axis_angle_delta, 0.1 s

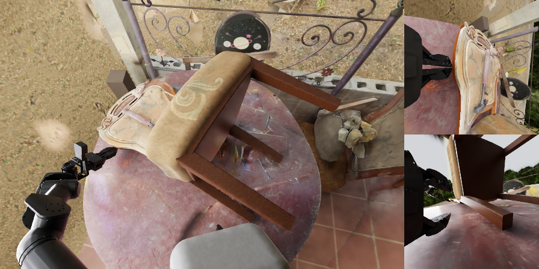R 185 1 71, 87 49 -9, -12 3 -99, 67. L 555 550 56, 73 -36 -58, -44 -90 1, 0. Camera 158 11 960, 47 7 -88, 3 -100 -6

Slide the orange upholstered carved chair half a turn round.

right gripper: 6.8
left position: 1.7 -0.7 1.3; rotation: -0.34 -0.90 -0.25 2.1
